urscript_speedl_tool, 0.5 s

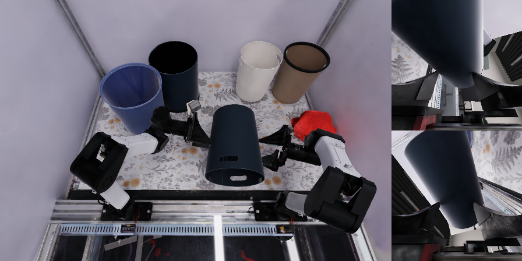R 217 646 297, -93 14 35, 1 93 -36, 91. L 37 643 327, 98 1 -20, -5 -95 -31, 91. Camera 858, -2 86 51, 100 2 0

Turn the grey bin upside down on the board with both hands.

speedl(in_tool([-0.003, 0.005, 0.004, -0.04, -0.08, -0.74]), a=5) # right
rq_move(0) # right
speedl(in_tool([-0.002, -0.019, 0.001, -0.08, -0.10, 0.72]), a=5) # left
rq_move(1) # left
